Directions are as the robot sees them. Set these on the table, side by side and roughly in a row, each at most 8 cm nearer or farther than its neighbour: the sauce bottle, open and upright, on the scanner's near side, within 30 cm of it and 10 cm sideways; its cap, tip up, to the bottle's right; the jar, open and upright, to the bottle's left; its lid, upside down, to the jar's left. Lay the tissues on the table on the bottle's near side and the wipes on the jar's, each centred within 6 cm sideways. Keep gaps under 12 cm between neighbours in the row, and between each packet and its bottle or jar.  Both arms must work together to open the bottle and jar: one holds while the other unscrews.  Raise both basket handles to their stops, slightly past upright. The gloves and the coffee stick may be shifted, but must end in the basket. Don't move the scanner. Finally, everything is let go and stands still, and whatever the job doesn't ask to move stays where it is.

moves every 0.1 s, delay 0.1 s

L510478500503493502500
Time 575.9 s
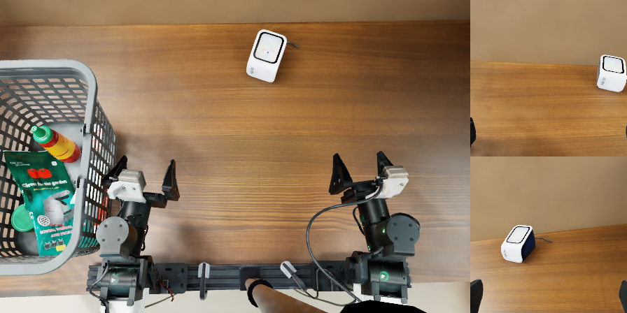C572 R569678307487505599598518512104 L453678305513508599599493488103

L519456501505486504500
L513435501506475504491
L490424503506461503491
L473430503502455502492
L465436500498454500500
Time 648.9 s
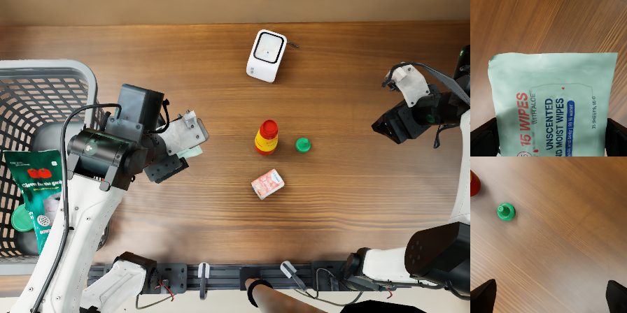C572 R584669327473591531579502562083 L469665306518592535544525414066

L513530496493520496500
L513530496493519496500
L513530496493518496500
L513529495494517496500
L513529495494516496500
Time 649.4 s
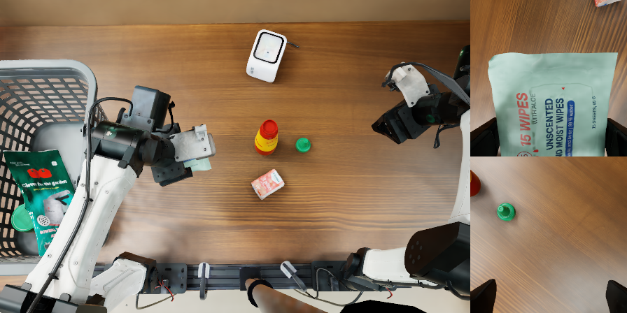C572 R584669327473591531579502562083 L474679304529594518525511404066

L514529495494514496500
L515529494494513497500
L515529493494512498500
L516528492495510498500
L517528492495508499500
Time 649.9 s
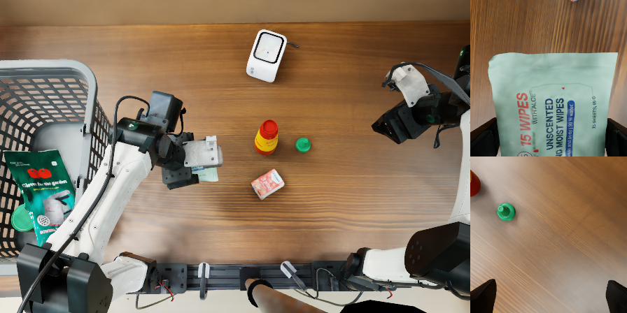C572 R584669327473591531579502562083 L478692303533594505512501401066

L518527490495505500500
L518528489494503501500
L517528489494500503500
L516528489494498504500
L514528490495496504500
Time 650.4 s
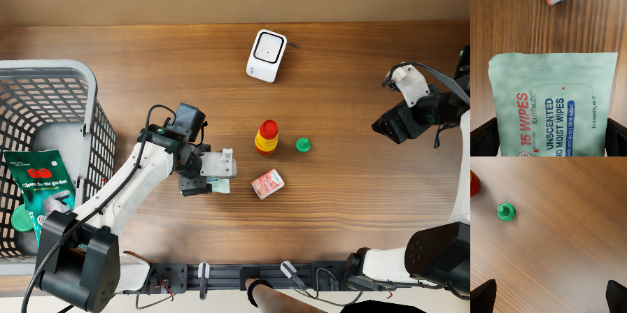C572 R584669327473591531579502562083 L486705299532595496504494400066

L511528492496495505500
L506520494497495505500
L503518496497496505500
L502517498499497504500
L502518498499498504500
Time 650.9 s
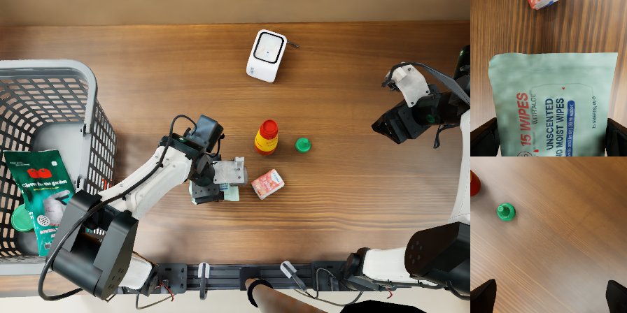C572 R584669327473591531579502562083 L491714296529595492508489401066

L501516497499498504500
L500509499500498503500
L499508500500499503500
L499508500
L499510500
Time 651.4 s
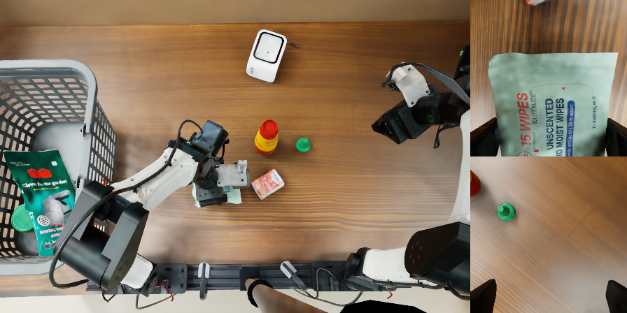C572 R584669327473591531579502562083 L492719295528596491509488401066

L498510500
L498510500
L499508500
L498505500
L498503501
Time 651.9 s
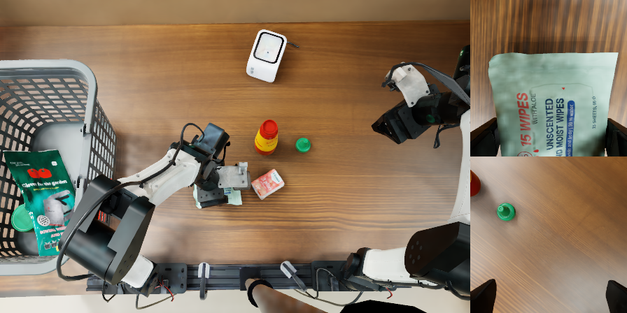C572 R584669327473591531579502562083 L492722295528596491509488401066

L498502501
L498502501
L498502501
L499502501
hold
hold
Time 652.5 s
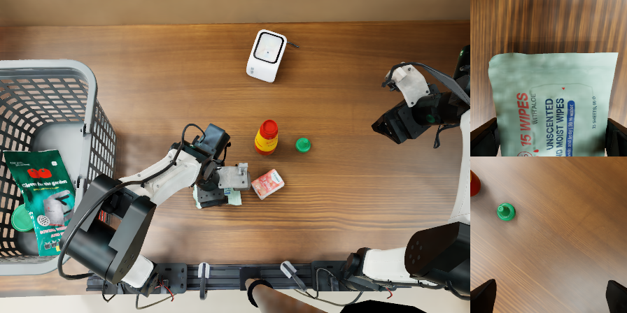C572 R584669327473591531579502562083 L492723295526596491509488401066

hold
hold
hold
L500499500500499500520
L500499500500499500520
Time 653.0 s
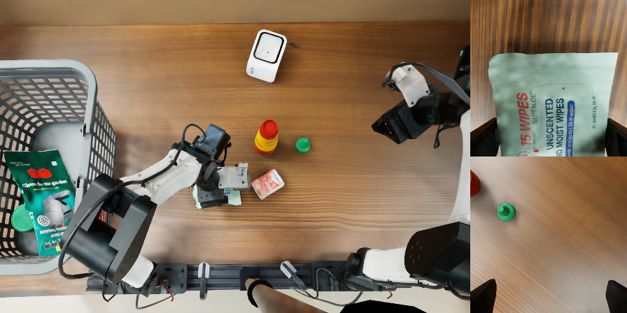C572 R584669327473591531579502562083 L492723295526596491510488401070

L500499500500500500511
hold
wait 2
L500486500
L499473500
L501460505
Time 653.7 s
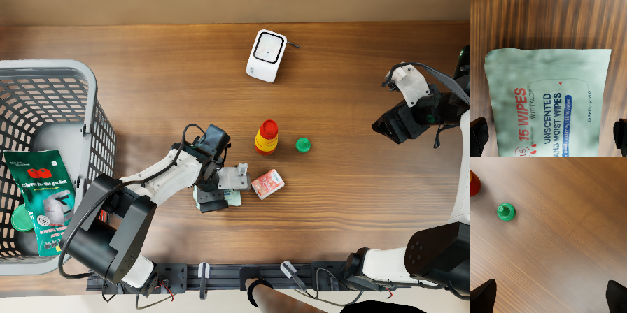C572 R584669327473591531579502562083 L491722293524596488510485402085

L506450514506500496500
L494447511510494494500
L481448504513487492500
L469444500514482493495
L462445496511479495495
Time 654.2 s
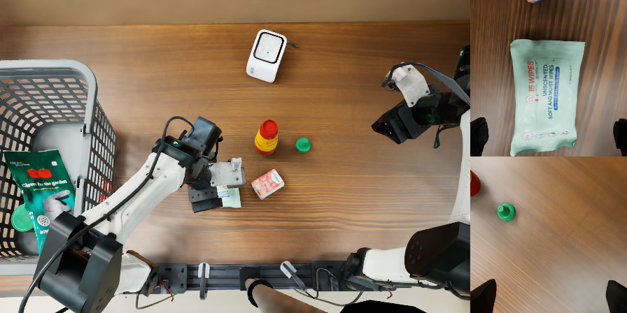C572 R584669327473591531579502562083 L487705293528596497516492402084

L460446499509478497494
L460445502509477498494
L462439509512477499494
L462435511513478500494
L460436511513478501494
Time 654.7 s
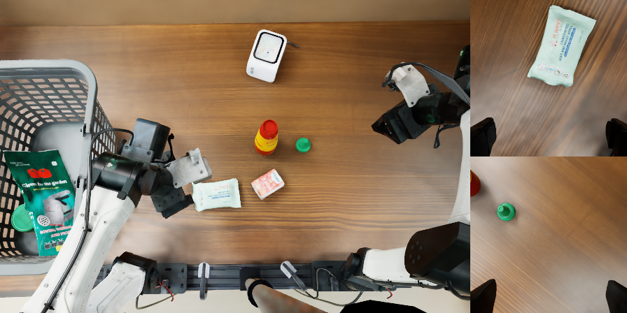C572 R584669327473591531579502562083 L471683290528595514544500410074

L459437510512477501494
L458441507512477501494
L458444505512477501494
L459450502512478500494
L461455500512479500494
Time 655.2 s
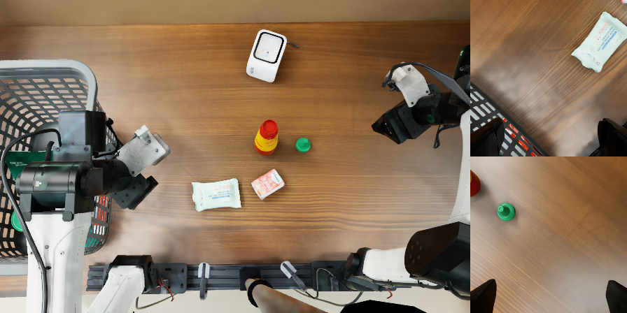C572 R584669327473591531579502562083 L456663293521593531568510427063

L465463498511482499494
L470468496511484498494
L473472495512486497494
L475474494513487496494
L475477493513487496494
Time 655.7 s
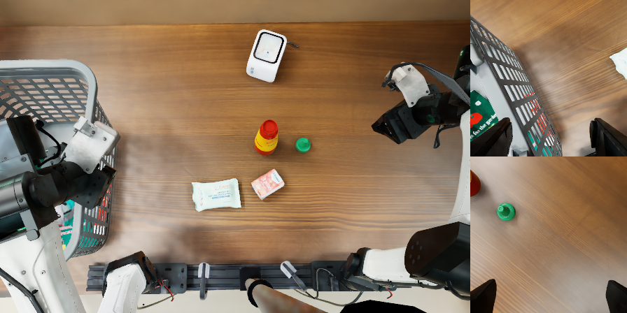C572 R584669327473591531579502562083 L438651292507588547588516456051

L476480493514487495494
L476484492515487495494
L477488492516488495494
L477493493515488495494
L478499494514489494494
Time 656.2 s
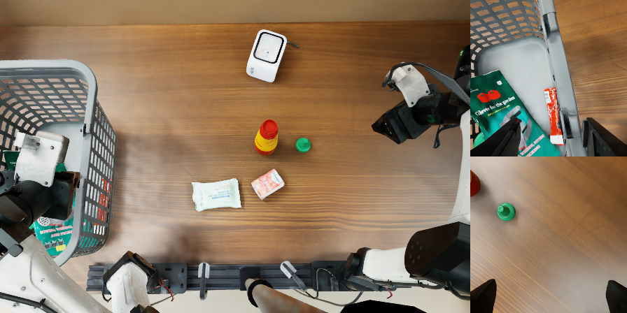C572 R584669327473591531579502562083 L423647287497580560598515485040

L477501495513489494494
L477503495511488494494
L477504496509488495494
L476507496507488495494
L476510495504487494494
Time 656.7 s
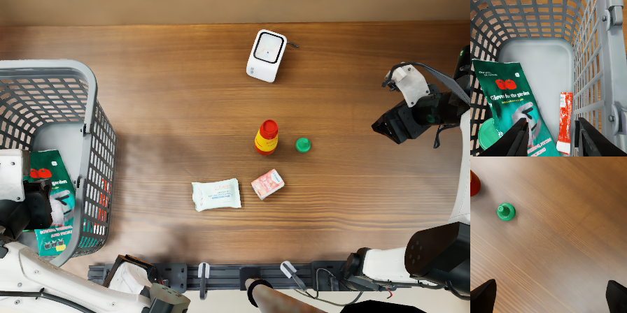C572 R584669327473591531579502562083 L411649283488574566599509508029

L476513495502486493494
L475517496498486492494
L474520494495485492494
L473523492492485493494
L474526492489484493494
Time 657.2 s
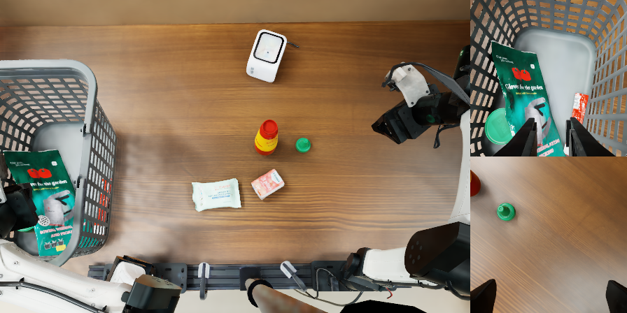C572 R584669327473591531579502562083 L402654283483575564597503522018

L475526491487485494494
L476527491486486494495
L476528491486487494500
L476527490486487494500
L483518492490490497500
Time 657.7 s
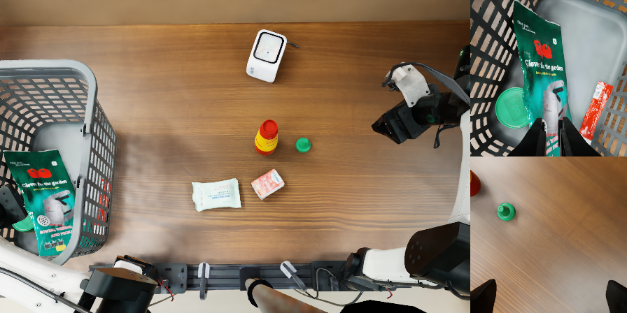C572 R584669327473591531579502562083 L390667280482587546592499539008

L484515492491492498500
L485512493493493499500
L484514493493494498500
L488508495495495499500
L489506495496496500500
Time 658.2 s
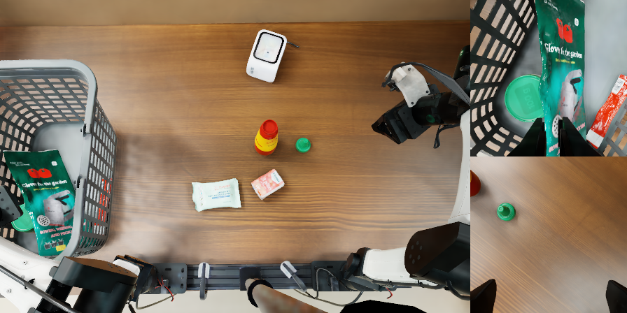C572 R584669327473591531579502562083 L385674278483592535588498547008

L489503495497497501500
L489504495498497500500
L490504495498498500500
L490503496
L489503495498498501500
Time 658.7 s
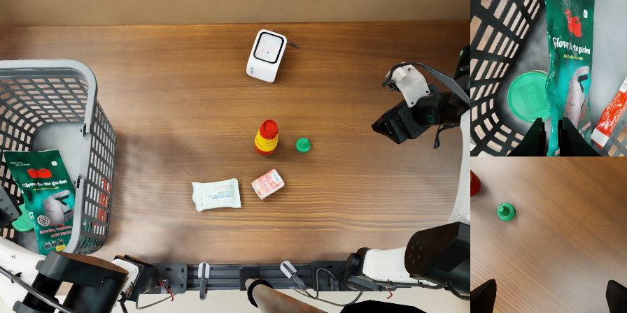C572 R584669327473591531579502562083 L383678277485594531587498549008

L489503494498497500500
L491502494498498500500
L492498495
L493495496500498503500
L493495497500498503500
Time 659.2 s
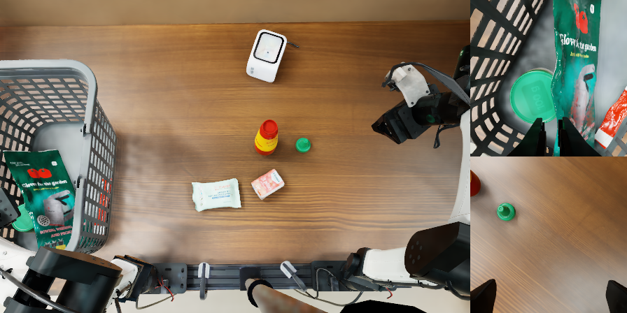C572 R584669327473591531579502562083 L382680276487595529587497550008

L494495497
L494495497
L495495497
L496495498
L497495500
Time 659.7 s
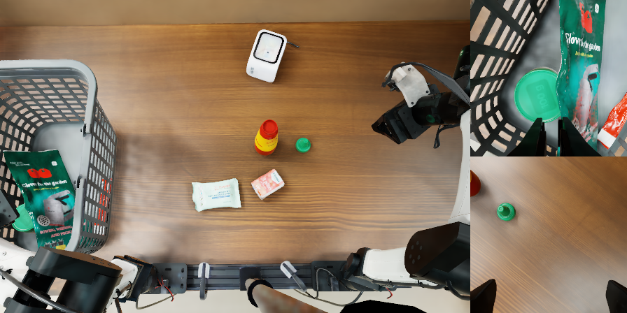C572 R584669327473591531579502562083 L381680276485595528586498551008

L498495501
L498496501
L499498500
hold
hold
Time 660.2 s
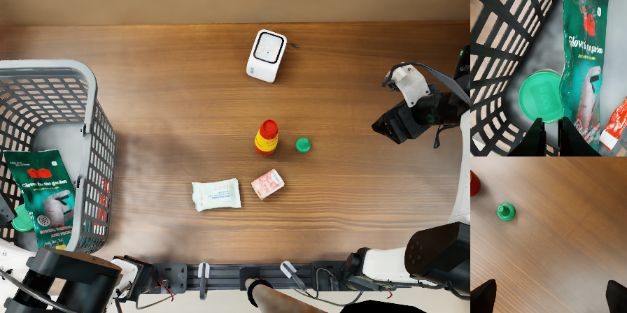C572 R584669327473591531579502562083 L380679276484595528586499551008

hold
L500511500
L499522500
L503535498
L508543496498501495500
L509543497498501494500
L511543498498501494500
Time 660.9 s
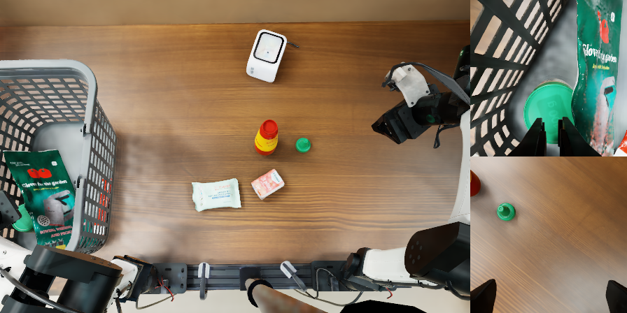C572 R584669327473591531579502562083 L377686276479593530586503552008

L521534504498502491500
L532524509497502488500
L537512514497501487500
L540507516496501487500
L538500515496500488500
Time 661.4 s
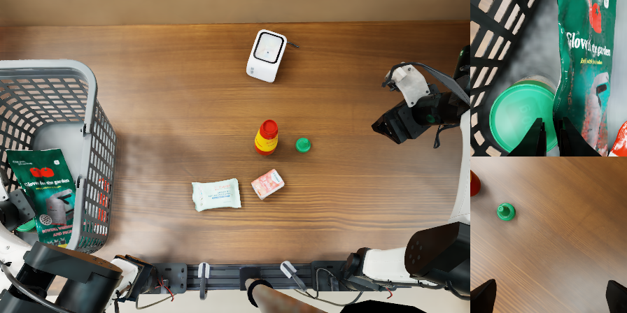C572 R584669327473591531579502562083 L384693279487595528587497550008

L535494515497499489500
L531490517498499490500
L531490517498499490500
L532493519498499490500
L533495520498499489500
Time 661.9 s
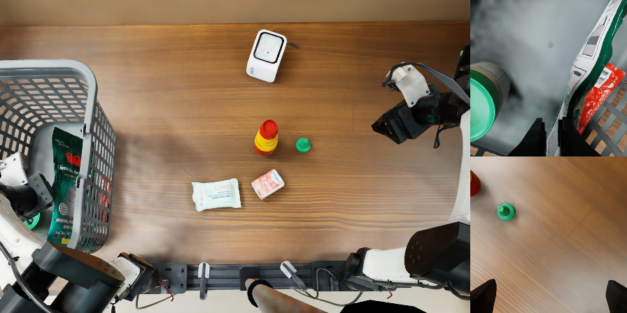C572 R584669327473591531579502562083 L397690286500597524586488549008

L530483517498498489500
L526470515499498490500
L510474508501492497505
L497487500503486502505
L492497491502481504511
